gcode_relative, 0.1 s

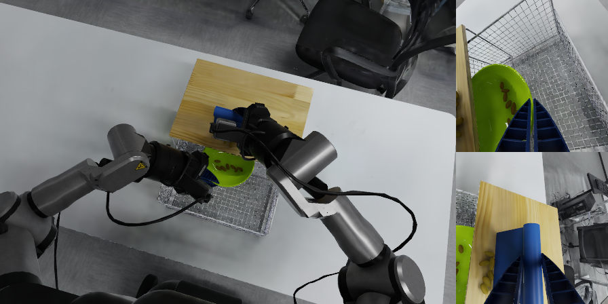R 514 39 277, 49 57 -66, 81 -1 59, 26. L 363 58 161, 10 -64 -76, -88 30 -36, 3. Camera 185 -32 1054, 29 8 -95, 27 -96 0

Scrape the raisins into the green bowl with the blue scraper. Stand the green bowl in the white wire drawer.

T1 G91 G1 X-10.1 Y-0.3 Z0.0 A-0.1 B0.9 C0.3 S0.0
T2 G91 G1 X0.0 Y0.0 Z0.0 A0.0 B0.0 C0.0 S0.0
